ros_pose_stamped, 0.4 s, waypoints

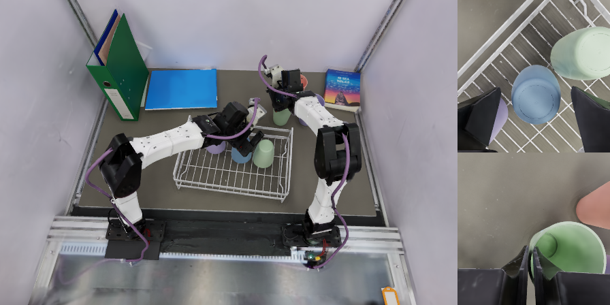R 487 -186 123, 66 26 -70, 45 -89 10, 6. L 300 -65 151, 46 -52 -72, -76 -65 -1, 85. Camera -191 -28 970, 47 2 -88, 3 -100 0
right_pose: {position: {x: 0.4871, y: -0.1859, z: 0.1232}, orientation: {x: -0.893, y: -0.232, z: -0.384, w: 0.044}}
right_gripper: {position: 0.0058}
left_pose: {position: {x: 0.2999, y: -0.0651, z: 0.1512}, orientation: {x: 0.842, y: -0.388, z: 0.343, w: 0.153}}
left_gripper: {position: 0.0853}

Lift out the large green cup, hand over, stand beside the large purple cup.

right_pose: {position: {x: 0.4896, y: -0.1858, z: 0.1174}, orientation: {x: -0.892, y: -0.231, z: -0.386, w: 0.045}}
right_gripper: {position: 0.0000}
left_pose: {position: {x: 0.2993, y: -0.0646, z: 0.1277}, orientation: {x: 0.844, y: -0.387, z: 0.338, w: 0.154}}
left_gripper: {position: 0.0862}
